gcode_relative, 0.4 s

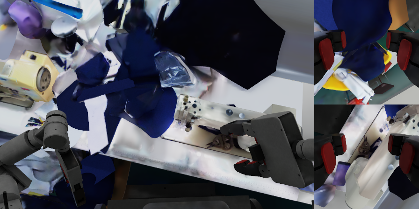R 249 -216 256, 23 23 -94, 90 31 30, 106. L 152 399 -83, -43 8 -90, -81 -48 35, 106. Camera 69 55 1126, 37 -2 -93, -3 -100 1

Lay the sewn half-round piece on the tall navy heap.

T1 G91 G1 X-33.8 Y5.7 Z-78.0 A-11.8 B4.4 C10.8 S106.0
T2 G91 G1 X14.5 Y-6.2 Z101.2 A-1.2 B2.5 C-3.1 S106.0
